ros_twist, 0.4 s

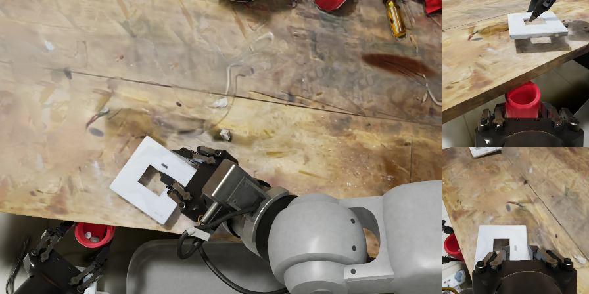R 349 173 37, 34 46 -82, 82 -57 2, 30. L 259 277 -62, 59 -49 -64, -64 -77 -1, 54. Camera 289 203 847, 10 -12 -99, -2 -99 12

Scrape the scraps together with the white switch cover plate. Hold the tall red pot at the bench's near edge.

right_twist: {linear: {x: 0.084, y: -0.070, z: -0.001}, angular: {x: 0.01, y: 0.01, z: 0.14}}
right_gripper: {position: 0.000}
left_twist: {linear: {x: -0.005, y: -0.048, z: 0.000}, angular: {x: 0.00, y: 0.00, z: 0.00}}
left_gripper: {position: 0.013}
